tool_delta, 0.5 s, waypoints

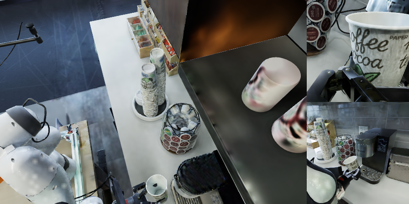R 22 904 99, 89 9 45, 45 -35 -82, 69. Camera 1054, 0 86 52, 100 1 0

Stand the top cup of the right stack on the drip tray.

R463504582489493532499
